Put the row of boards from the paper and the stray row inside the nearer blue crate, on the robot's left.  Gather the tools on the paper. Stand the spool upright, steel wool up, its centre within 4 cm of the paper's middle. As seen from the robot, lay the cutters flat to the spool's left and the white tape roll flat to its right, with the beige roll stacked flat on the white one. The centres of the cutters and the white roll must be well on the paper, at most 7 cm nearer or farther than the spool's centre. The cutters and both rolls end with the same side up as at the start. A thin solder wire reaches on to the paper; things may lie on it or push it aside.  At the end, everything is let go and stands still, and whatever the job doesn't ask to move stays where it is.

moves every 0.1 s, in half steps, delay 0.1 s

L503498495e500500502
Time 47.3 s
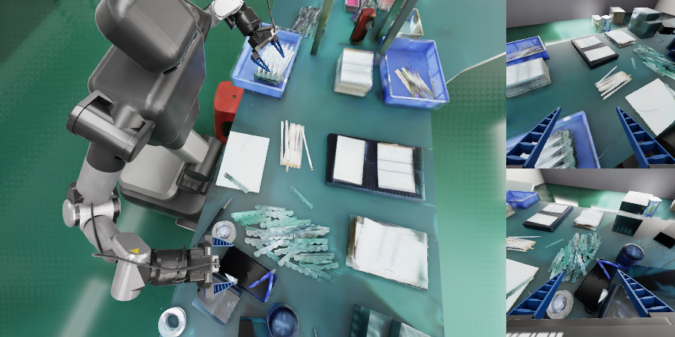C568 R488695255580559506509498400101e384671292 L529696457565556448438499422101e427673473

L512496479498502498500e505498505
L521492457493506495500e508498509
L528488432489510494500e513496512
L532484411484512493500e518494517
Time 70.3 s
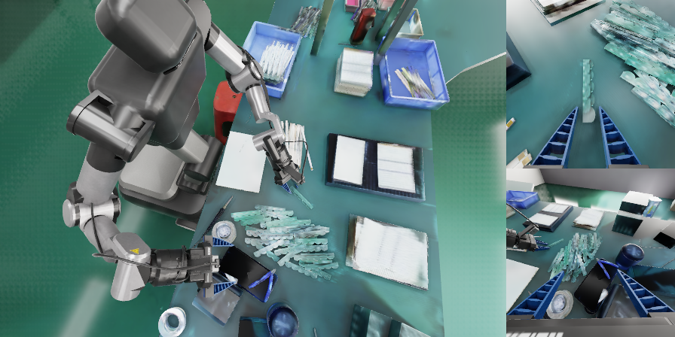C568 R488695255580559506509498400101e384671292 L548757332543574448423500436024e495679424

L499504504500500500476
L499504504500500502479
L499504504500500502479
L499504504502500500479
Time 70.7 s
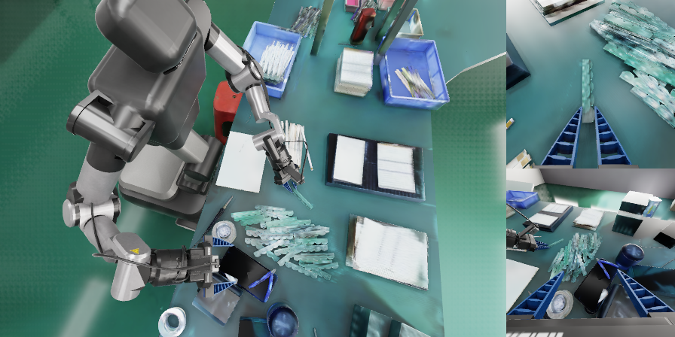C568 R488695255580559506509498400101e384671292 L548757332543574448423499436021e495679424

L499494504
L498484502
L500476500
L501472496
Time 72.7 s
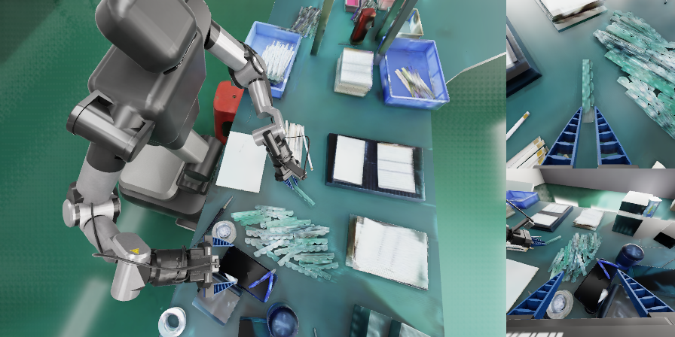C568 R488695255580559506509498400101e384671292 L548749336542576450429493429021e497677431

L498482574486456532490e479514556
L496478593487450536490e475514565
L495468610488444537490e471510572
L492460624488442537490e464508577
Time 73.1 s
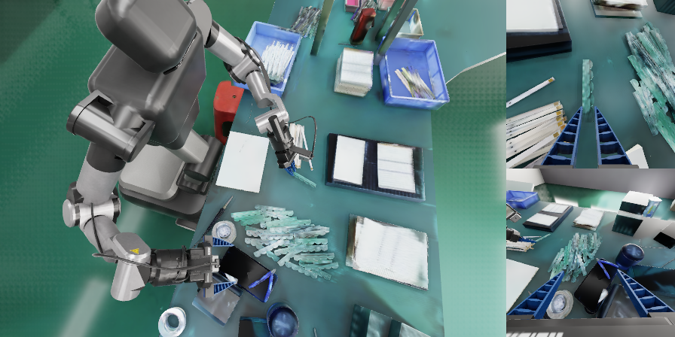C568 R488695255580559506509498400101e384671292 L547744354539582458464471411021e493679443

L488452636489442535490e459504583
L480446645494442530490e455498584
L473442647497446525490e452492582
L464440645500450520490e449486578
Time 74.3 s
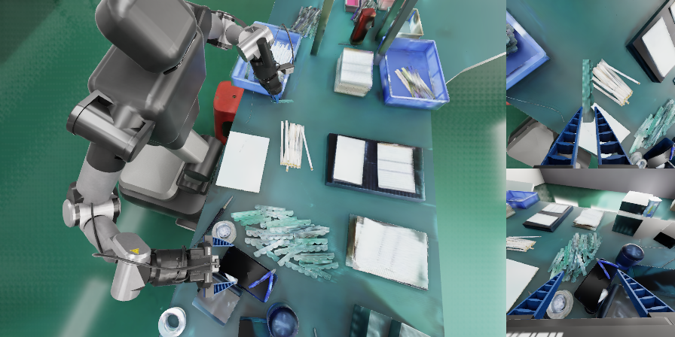C568 R488695255580559506509498400101e384671292 L527713423533594493553475419021e471671479

L497500505
hold
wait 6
L498506511500494500490e488504501
L495518542502480500490e460512503
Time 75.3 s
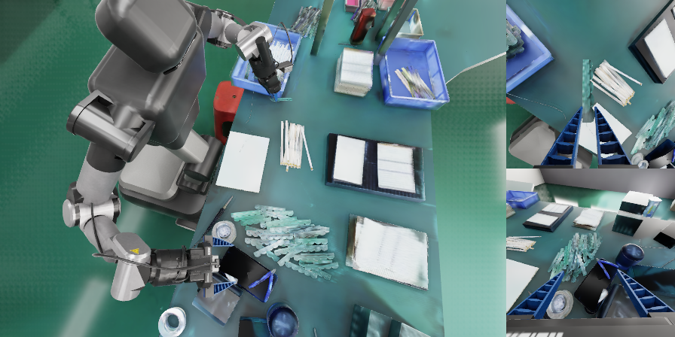C568 R488695255580559506509498400101e384671292 L526714425533594494554476419021e467671480

L485536583504462501490e427518502
L466550626509448504490e396518500
L440554667518438508490e374510497
L409550694525432511490e367498490
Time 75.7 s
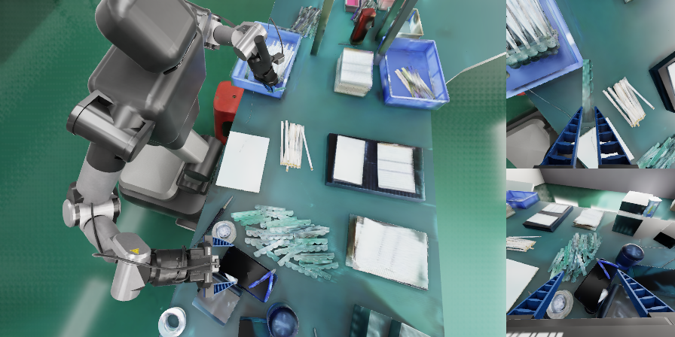C568 R488695255580559506509498400101e384671292 L520722450531594513579482441021e450673479

L380536700531432512490e364484485
L367518687533440511490e377474482
L378504647529454510490e404474480
L418498592518472508490e442482486
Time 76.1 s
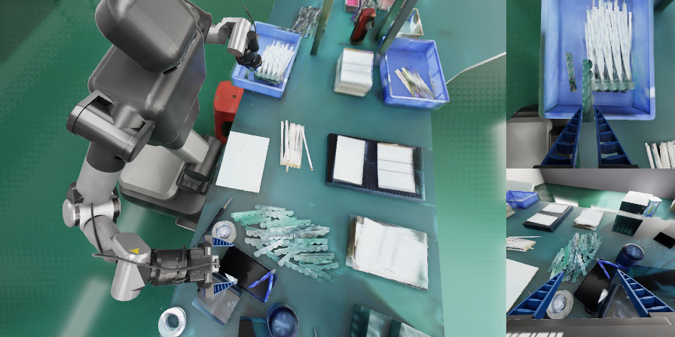C568 R488695255580559506509498400101e384671292 L496726487512589543597498478021e429670477

L464498534507488503490e478492494
L493500508
hold
hold
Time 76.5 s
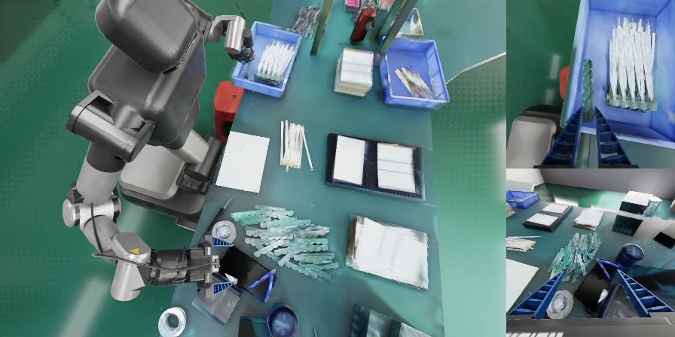C568 R488695255580559506509498400101e384671292 L492726492508588546598500483021e423669475

hold
L502512500
L500524500
L498530498
L498530498e502492510
L498528498e503490512
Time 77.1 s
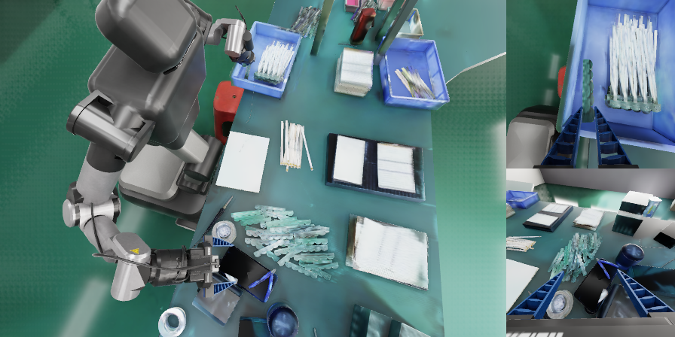C568 R488695255580559506509498400101e384671292 L492731491509588546599499483021e422669475

L496528501
L498528500
L498528498
L500528498
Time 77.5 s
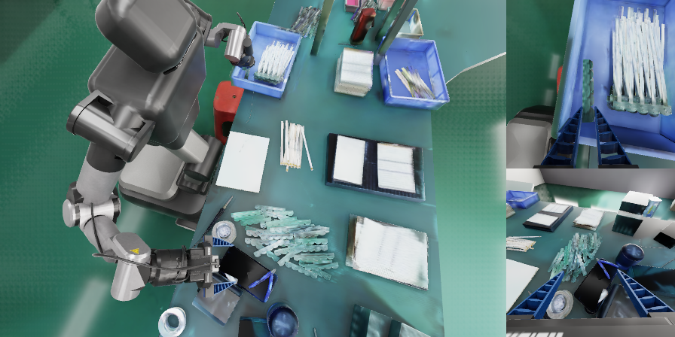C568 R488695255580559506509498400101e384671292 L492736492509588547598499483021e423668475

L500528498
L500528498e505500503
L500530498e507500505
L500528500
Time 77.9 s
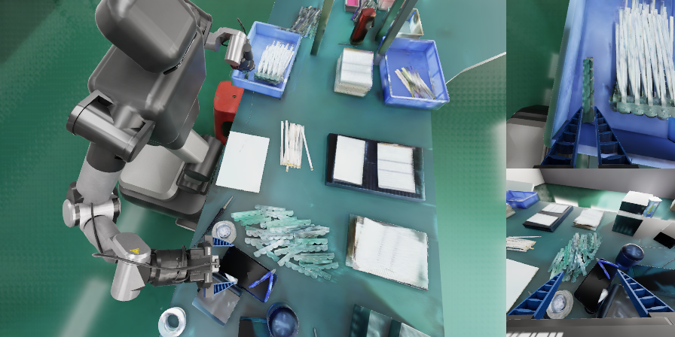C568 R488695255580559506509498400101e384671292 L492742491509588546599499483021e423669475

L500528500
L502522500
L500516498
L502510498
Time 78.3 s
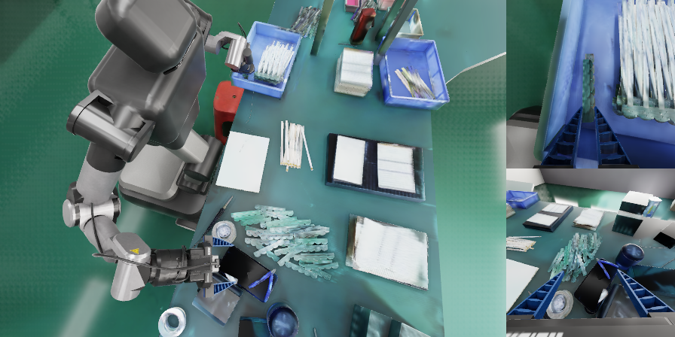C568 R488695255580559506509498400101e384671292 L492746492509588547598500483021e423670474

L500506498
L502502500500500500514
L500502500500500500513
L500502498500500500510
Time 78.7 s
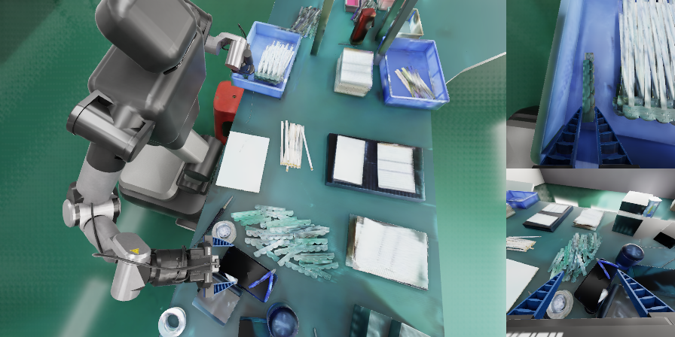C568 R488695255580559506509498400101e384671292 L492747492509588547598500483031e423670474

hold
hold
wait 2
L502490500
L502478500
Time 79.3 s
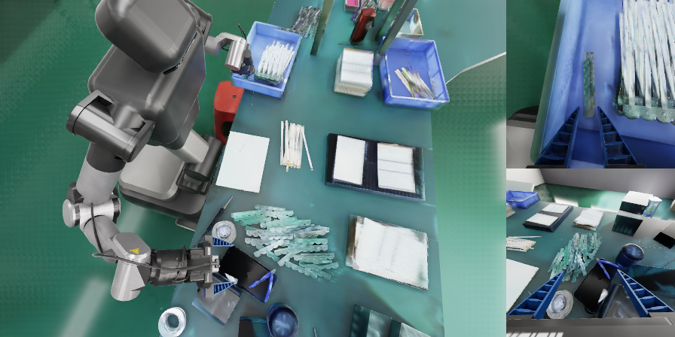C568 R488695255580559506509498400101e384671292 L491747491508588546599500483032e423670474

L502472502
L498472502
L498472502
L498472502
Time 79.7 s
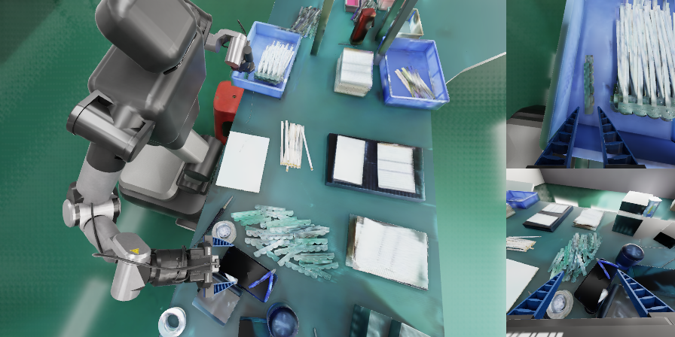C568 R488695255580559506509498400101e384671292 L492741491509588546599499483032e423669475

L500472502
L500472502
L500472502e504482520
L498472502e505480522
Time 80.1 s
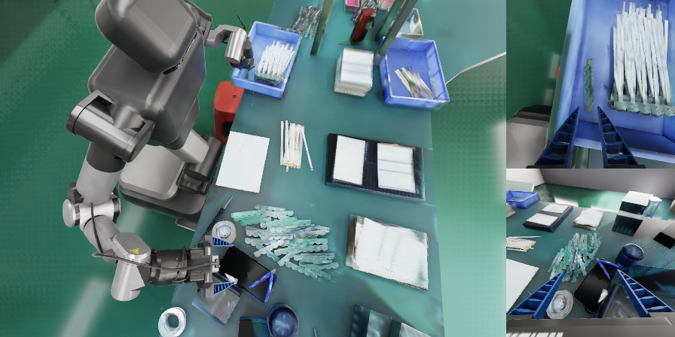C568 R488695255580559506509498400101e384671292 L492736491509588546599499483032e423667477

L499472504
L498472502
L498472502
L498472502
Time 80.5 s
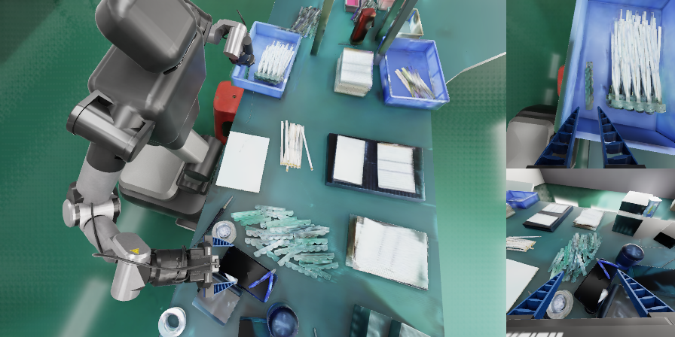C568 R488695255580559506509498400101e384671292 L492731491509588546599499483032e424664480

L500472502e509474525
L500472502e511468530
L499482504
L498494502
